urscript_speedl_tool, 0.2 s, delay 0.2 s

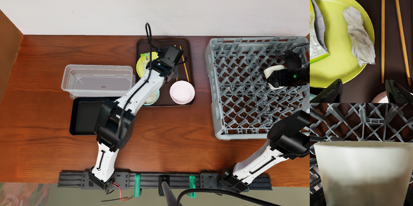R 507 730 363, -10 93 35, 99 7 10, 66. L 51 783 439, 11 84 53, 99 -15 4, 44. Camera 903, -1 94 34, 100 1 0

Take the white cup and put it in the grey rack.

speedl(in_tool([0.005, 0.064, 0.037, -0.07, -0.11, 0.07]), a=5) # right
rq_move(182) # right
speedl(in_tool([-0.005, 0.011, 0.044, 0.26, 0.13, -0.12]), a=5) # left
rq_move(122) # left
